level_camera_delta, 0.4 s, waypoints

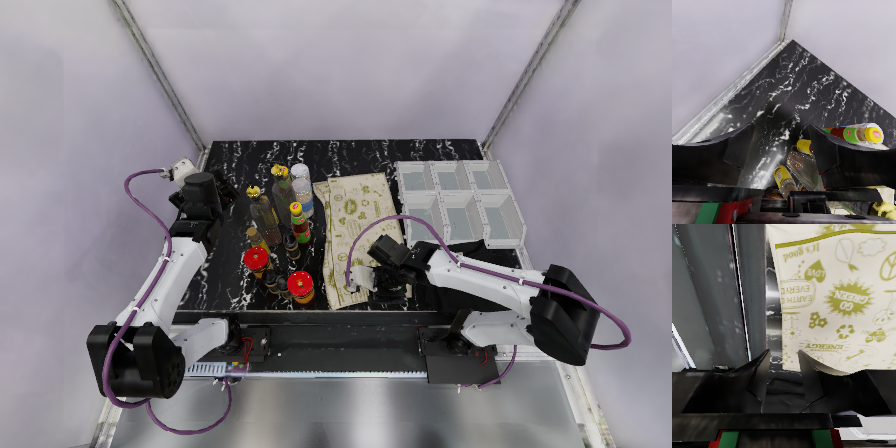R 130 798 243, -33 94 -4, -8 1 100, 46. L -348 642 471, -42 41 81, 81 -23 53, 86. Camera 854, -1 86 51, 100 1 0

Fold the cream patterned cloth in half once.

R506534503500498500499 L500500500
